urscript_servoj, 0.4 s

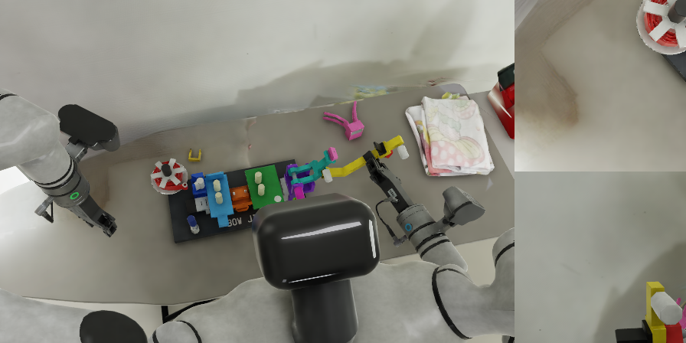R joints -36 94 -134 -108 49 -28 18, 330 -229 104, 97 17 -14, 1 -68 -73, 10. L joints -54 -37 135 104 74 78 -181, 279 304 133, 0 0 -100, -64 -77 0, 33. Camera -61 85 870, 47 -9 -88, -20 -98 0
servoj([-0.6271, 1.6432, -2.3421, -1.8871, 0.8477, -0.4803, 0.3135]) # right
rq_move(215) # right
servoj([-0.9363, -0.6484, 2.3511, 1.8083, 1.2932, 1.3696, -3.1520]) # left
rq_move(121) # left

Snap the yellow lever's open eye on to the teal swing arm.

servoj([-0.6378, 1.6655, -2.3472, -1.8957, 0.8442, -0.4661, 0.2892]) # right
rq_move(255) # right
rq_move(117) # left
